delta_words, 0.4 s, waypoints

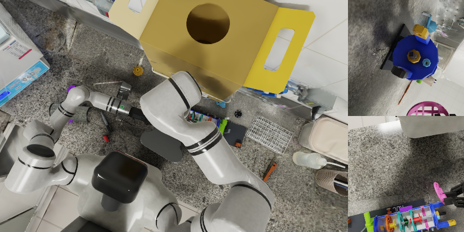R 16 622 59, 5 100 -2, -86 5 51, 21. L -46 786 60, 92 23 -30, 34 -86 37, 14. Camera 933, 0 99 11, 100 0 0

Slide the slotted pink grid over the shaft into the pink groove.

R left 9 up 9 near 2 tipnear 3 ccw 12 tipleft 2 close 1 L right 20 up 23 near 3 tipaway 1 cw 4 tipright 14 close 14
